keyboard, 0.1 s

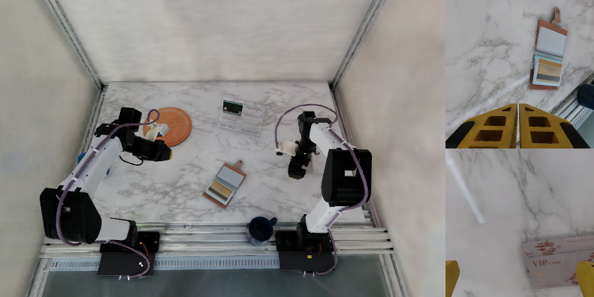R 292 900 453, -4 100 -4, 33 5 94, 89. L -181 791 430, 62 77 13, 76 -56 -33, 0. Camera 954, 1 86 51, 100 -1 0

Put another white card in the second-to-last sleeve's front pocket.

R> d17 f7 w6 q1 z2
